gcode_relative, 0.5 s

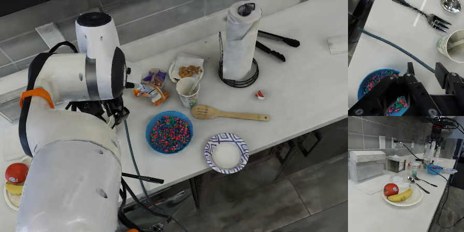R 539 31 258, -8 19 -98, 86 51 4, 36. Camera 95 -143 954, 50 0 -87, -21 -97 -12

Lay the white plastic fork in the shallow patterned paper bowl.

G91 G1 X80.7 Y77.4 Z-53.3 A-7.7 B-1.7 C-26.5 S36.4
